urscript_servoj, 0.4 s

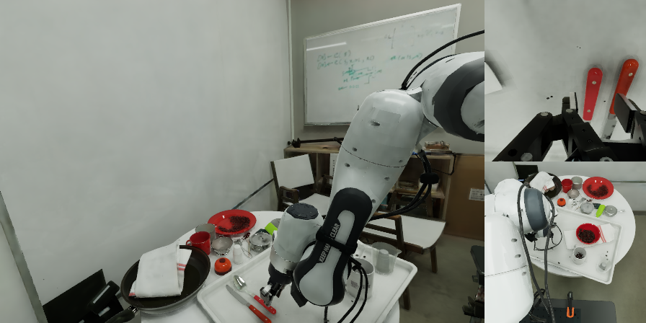R joints 14 61 -8 -103 10 181 15, 665 44 56, 31 -7 -95, 23 97 0, 40. Camera 385 552 639, 55 -79 -26, -83 -55 -7
servoj([0.2498, 1.0686, -0.1455, -1.7952, 0.1716, 3.1617, 0.2651])
rq_move(133)

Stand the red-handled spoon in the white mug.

servoj([0.2582, 1.0877, -0.1546, -1.7623, 0.1821, 3.1613, 0.2812])
rq_move(131)
